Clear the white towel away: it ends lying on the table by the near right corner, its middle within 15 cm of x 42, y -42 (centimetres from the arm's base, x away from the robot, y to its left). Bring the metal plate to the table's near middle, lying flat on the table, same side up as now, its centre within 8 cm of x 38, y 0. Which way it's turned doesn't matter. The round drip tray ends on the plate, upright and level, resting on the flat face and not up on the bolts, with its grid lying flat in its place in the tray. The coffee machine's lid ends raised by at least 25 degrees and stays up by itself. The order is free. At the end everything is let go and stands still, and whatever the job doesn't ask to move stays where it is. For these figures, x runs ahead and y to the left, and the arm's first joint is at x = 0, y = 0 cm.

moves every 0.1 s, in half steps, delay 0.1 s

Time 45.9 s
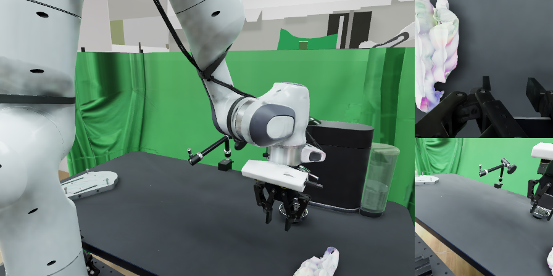C516 R542597398499600498420500559042e466454357

R416492550
R427492541
R425490542
R425490542
R418490548
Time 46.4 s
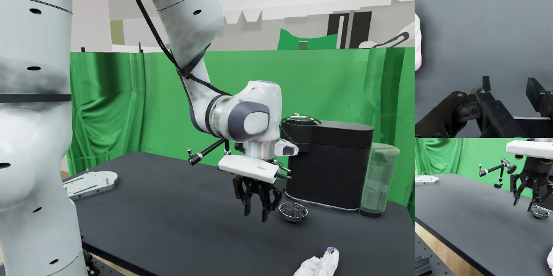C516 R529597407500600498419501558042e461451359

R431492539
R427492541
R425492542
R418494548
R431494541504502500500
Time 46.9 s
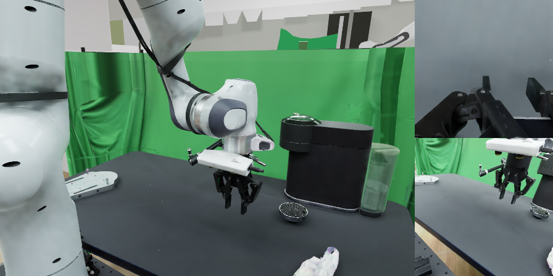C516 R518597415500600498419501558042e456450361

R429492541
R429492543
R420494548504502500500
R433494539
R429494541
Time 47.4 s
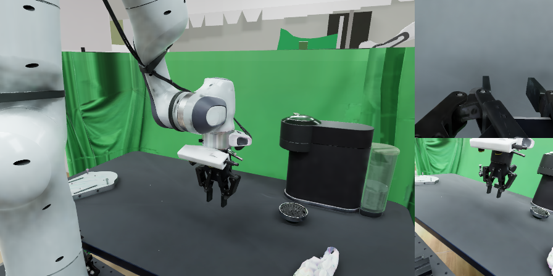C516 R503596425499600499418500558042e451449363

R429496543504502498500
R420496548
R433496539
R433496539
R433496541502500500500
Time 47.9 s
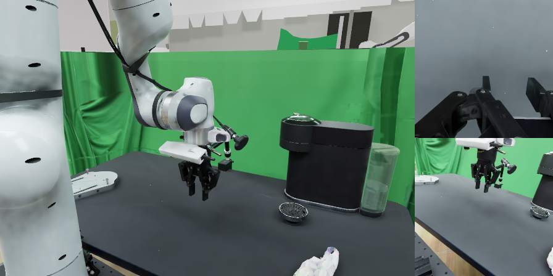C516 R490597434500600499418500558042e448449365

R424496546
R437498539
R435498541
R434500545
R428500553
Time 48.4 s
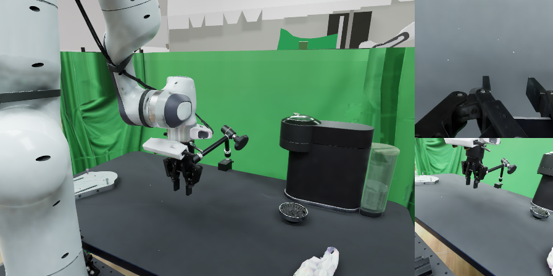C516 R477596441500600500418500557042e445449367

R440502548
R438504551
R436508555500498502500
R427510561
R438512553
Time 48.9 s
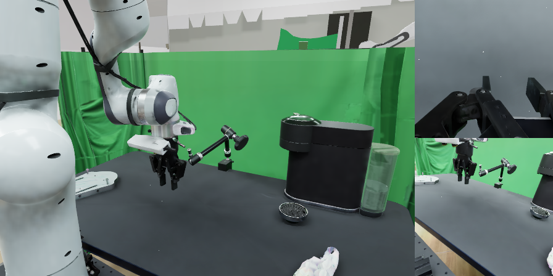C516 R465596449501600500418501557042e443449369

R436512553
R434512555
R425512560
R436512551e503518540
R434512551e501518544
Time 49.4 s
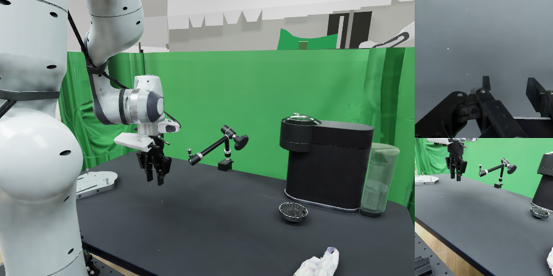C516 R452596458501600502417500556042e443451374

R434514551496498502500
R429514557
R444514546
R442516548
R442516552
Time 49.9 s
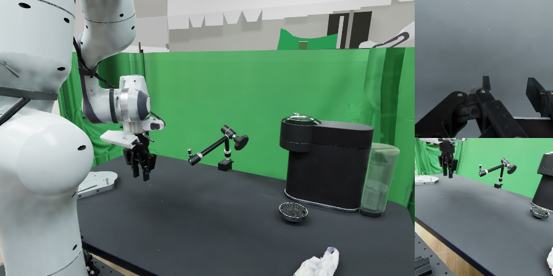C516 R439597467501600502417500555042e442453380

R433518557
R444518550
R442518552
R440520554
R433520559496500502500
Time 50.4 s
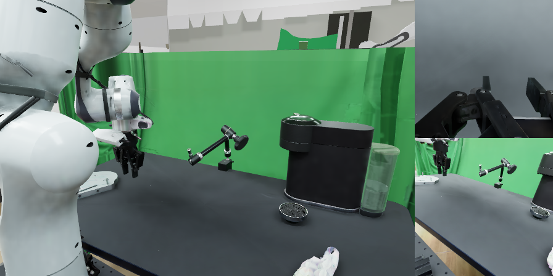C516 R427597475500600502417499555042e441457386

R444518550
R442520550
R440520552494498500500
R433520557494498500500
R442520550494500500500
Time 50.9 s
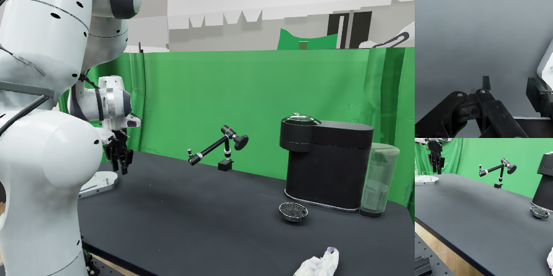C516 R414598484500600503416498555042e440461393

R448520546
R459520541
R465520537
R471518534
R476518528
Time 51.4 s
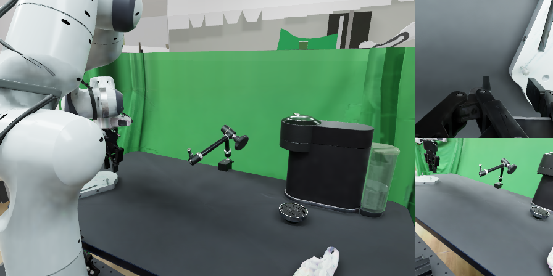C516 R405599491499600502416498555042e437465398

R480516525
R484516521
R487514517
R487514517
R487514515496498498500
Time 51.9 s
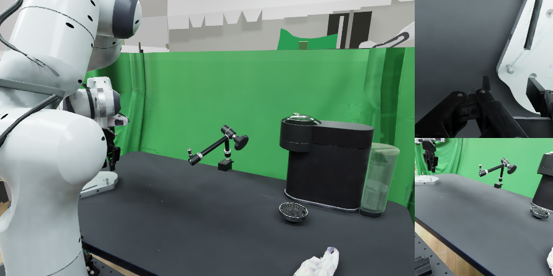C516 R400599495499600502416498555042e436468402

R489514513
R495514510
R500514506
R502514504494500498500
R502514502494500498500
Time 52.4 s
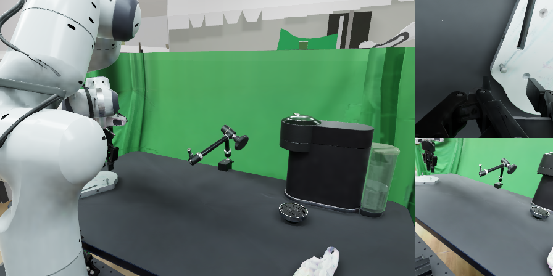C516 R398600496499600502416498554042e436469403

R502512502
R500512504
R500508504
R500504502
hold
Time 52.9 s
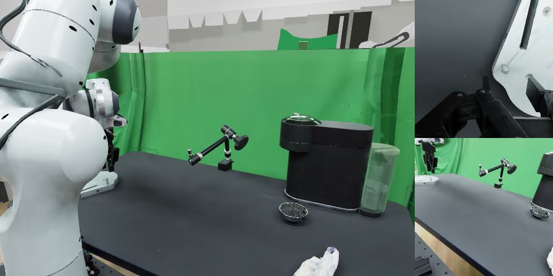C516 R399601496500600500416500554042e435470404

hold
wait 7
R496512496
R492526495
R492540495
R492550495
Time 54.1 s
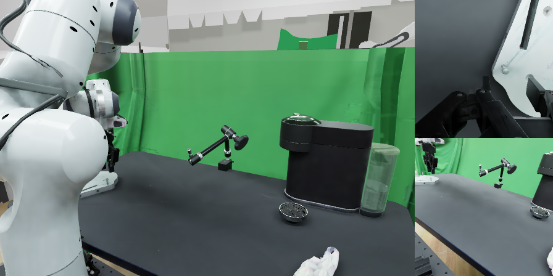C516 R398603496500600499416500554042e435471405

R494552500
R496546506
R495540510
R497532512506500500500
R495530514506500498500
